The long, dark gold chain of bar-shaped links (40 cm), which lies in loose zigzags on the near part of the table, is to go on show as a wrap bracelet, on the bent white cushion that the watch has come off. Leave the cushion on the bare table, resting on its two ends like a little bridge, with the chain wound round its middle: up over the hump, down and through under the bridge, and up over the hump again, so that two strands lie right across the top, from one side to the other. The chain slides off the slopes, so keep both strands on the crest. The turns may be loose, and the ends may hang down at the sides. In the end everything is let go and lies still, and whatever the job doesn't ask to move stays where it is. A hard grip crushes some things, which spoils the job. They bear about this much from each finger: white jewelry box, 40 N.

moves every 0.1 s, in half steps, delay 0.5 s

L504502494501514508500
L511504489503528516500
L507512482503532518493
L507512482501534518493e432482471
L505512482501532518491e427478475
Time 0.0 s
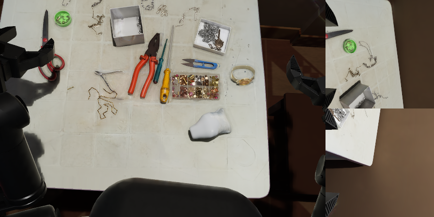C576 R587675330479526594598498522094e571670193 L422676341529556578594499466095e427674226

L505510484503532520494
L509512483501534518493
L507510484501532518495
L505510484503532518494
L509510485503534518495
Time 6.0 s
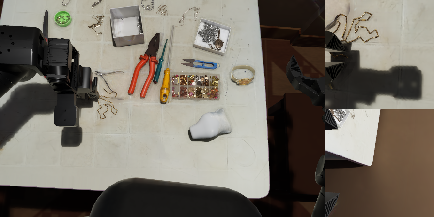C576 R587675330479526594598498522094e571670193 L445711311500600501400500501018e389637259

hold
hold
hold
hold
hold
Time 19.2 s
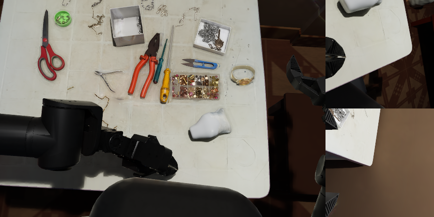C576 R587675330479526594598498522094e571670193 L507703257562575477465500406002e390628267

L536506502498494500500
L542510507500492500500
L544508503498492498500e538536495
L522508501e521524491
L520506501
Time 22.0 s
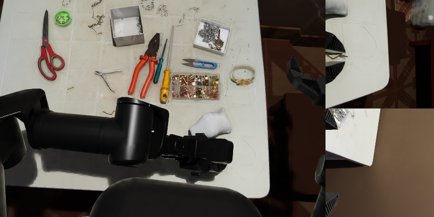C576 R587675330479526594598498522094e571670193 L539710262566575489485499401017e419649271

L484474499502502504500
L470448498503504510500
Re531488488 L474444506505504510500
R489502491496490494500e559478480 L469448510505504510500
R477508480491480485500 L459446509505504512500
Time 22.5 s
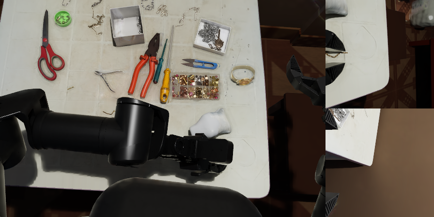C576 R587675330479526594598498522094e572670192 L539709262566575489485499401020e419649271

R479504485493482488500 L465452512507502511500
R481502487493484489500 L457466517507502509500
R479504485491482487500 L443476518503504510500
R477500484493480488500e553472493 L430480525503502512500e455442519
R485500491496488494500 L459488517504502506500e469450518
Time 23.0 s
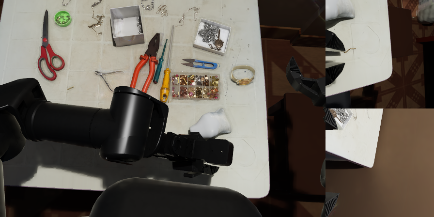C576 R586675329476528593596496527094e578668191 L531699260557581488481498402020e419645275

R485502489495488492500 L459496519506502506500
R477504484493484489500 L441498518503502508500
R477502484493482488500 L428496525505502510500
R485502491494488494500 L455498517504502506500e466452504
R485502491495488492500 L457496515504502506500e466450500
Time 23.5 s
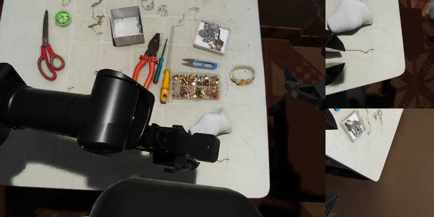C576 R581676325465537586590488542094e588663189 L518691264550586489479499402020e413636278

R479502487493484489500 L437498520503502510500
R477502484493480488500 L428496525503502510500
R485502489497488492500 L457498515502502506500
R485502489497488492500 L455498515504502506500
R479504485493484489500 L439496516503502508500
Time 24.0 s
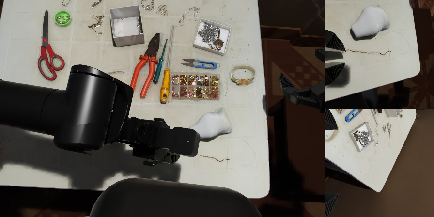C576 R578677322458545579583483553094e595659189 L505690267544589490476500403020e404626278

R477502484491482487500 L428496523503502510500
R483500491494488494500 L457496515502502506500
R483500491496488494500 L455498515504500506500
R479504487495484490500 L441496516503502508500
R477502484493480488500 L428496521503502510500
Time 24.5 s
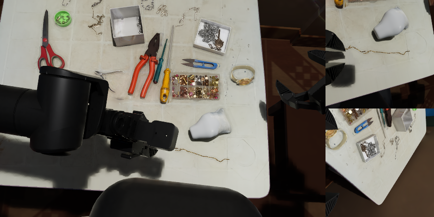C576 R574677318453553570573479565094e602654191 L491690272537592490474500403020e394617275

R485500491494488494500 L455498513502502506500
R485500491497488492500 L455498513502502506500
R477502486493482489500 L441496518503502510500
R475500484493480488500 L428496521503500510500
R485500491496488494500 L457498511
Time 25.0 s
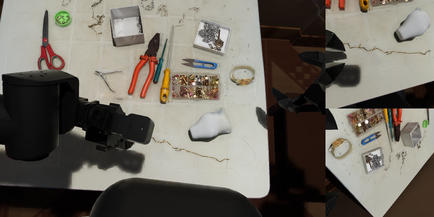C576 R569678314449562560561477576094e609649194 L477689276530595492472501404020e384609268

R483502489494488494500 L455498513502500506505
R479504485493484489500 L441496518503504510505
R477502484493480488500 L428496521503502510500
R485502491497488492500 L455498513
R485502491497488492500 L455498515502500506500
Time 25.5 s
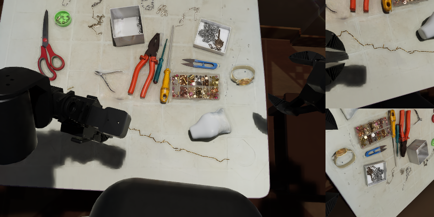C576 R566678311448570549549477584094e615643199 L463688280523597493470501405020e377603258

R479504485493484489500 L439496518501502508500
R479502483491480487500 L426498521503500510500
R485502489494488494500 L455500515502500506500
R487504491497488492500 L457500513502500506500
R481506485493484489500 L439496518503502508500
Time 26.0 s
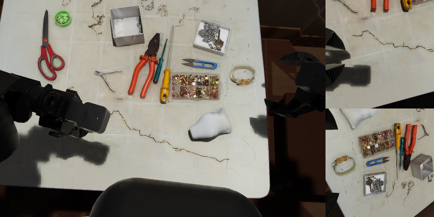C576 R562679308449576539536478591094e619637204 L450687284516599495467500406024e371602249

R479504483493480488500 L428496521503500510500
R487502491497488492500 L455498515
R487504491494488494500 L455498515502500506500
R485508485493484489500 L439496518501502508500
R483508485493482488500 L426496523503500508500
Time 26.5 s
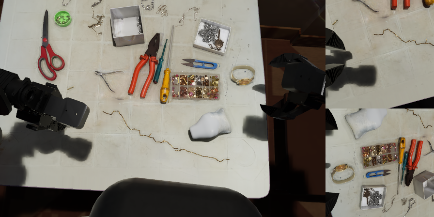C576 R558680305451583528521481596094e622632211 L436686288509600497465500406024e368603239

R489504489494488494500 L453498517504500506500
R479510485493486491500 L482498507
R470518472489478485500 L498498502
R454526465489476485500
R456530467493480488500
